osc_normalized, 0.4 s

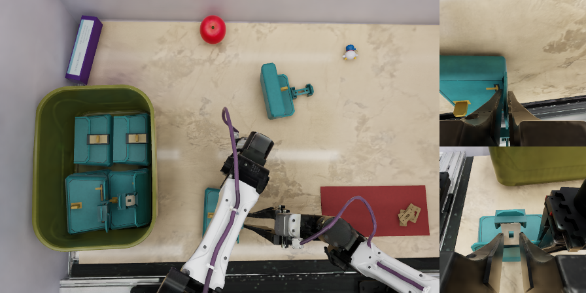R 212 106 124, 8 99 -10, 100 -8 -1, 22. L 267 116 65, -9 -9 -99, -6 -99 9, 3. Camera 307 199 870, 12 -4 -99, -1 -100 4

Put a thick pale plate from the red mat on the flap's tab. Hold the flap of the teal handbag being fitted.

[-0.010, 0.046, -0.006, 0.022, 0.026, -0.013, 1.00, -0.002, -0.003, -0.004, -0.007, 0.009, -0.006, 1.00]
